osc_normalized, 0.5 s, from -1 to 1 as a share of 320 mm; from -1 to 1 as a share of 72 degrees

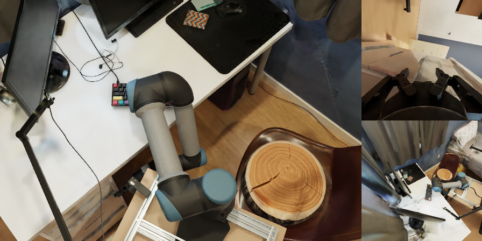R 411 98 -240, 52 84 -16, -10 24 97, 78. Camera -20 354 1603, 16 -35 -92, -91 -41 0

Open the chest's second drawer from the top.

[0.037, -0.015, 0.002, 0.005, 0.003, -0.004, -0.83]
